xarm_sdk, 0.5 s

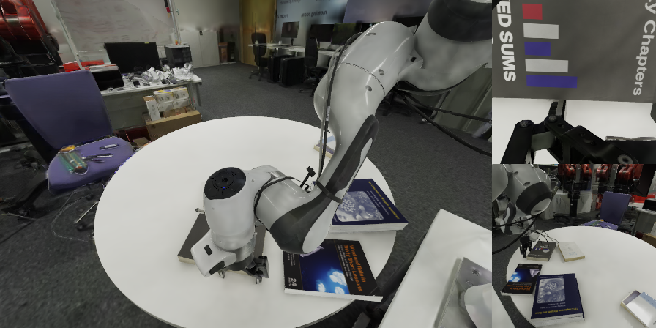R 432 335 11, -1 -2 -100, -76 -65 2, 87. Camera 228 464 562, 63 -50 -60, -64 -77 -3
arm.set_servo_cartesian([431.8, 335.2, 10.5, 178.6, -0.6, -49.6])
arm.set_gripper_position(847)

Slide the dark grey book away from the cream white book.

arm.set_servo_cartesian([437.2, 336.8, 15.7, 180.1, -0.4, -48.6])
arm.set_gripper_position(846)
